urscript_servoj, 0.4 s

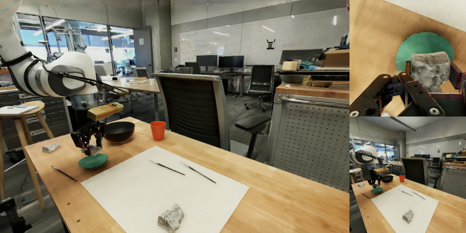R joints 5 15 13 -138 -6 154 -88, 466 160 69, 0 0 -100, -94 -35 0, 49. Camera 240 -468 387, 70 64 -31, 67 -74 -2
servoj([0.0951, 0.2690, 0.2210, -2.4147, -0.1013, 2.6797, -1.5292])
rq_move(104)

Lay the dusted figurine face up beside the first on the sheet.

servoj([0.0744, 0.2941, 0.0829, -2.4008, -0.0094, 2.6838, -1.2672])
rq_move(228)
